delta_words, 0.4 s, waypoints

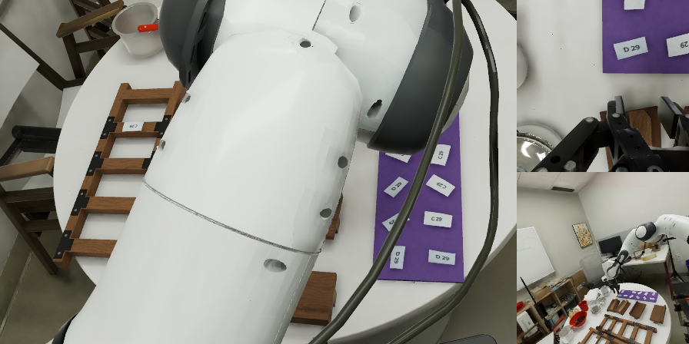R 5 778 755, 1 100 2, -17 2 -99, 39. Camera 853, -19 79 59, 97 23 0

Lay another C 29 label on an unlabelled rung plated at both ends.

R right 100 down 22 near 15 tipnear 1 ccw 1 open 1
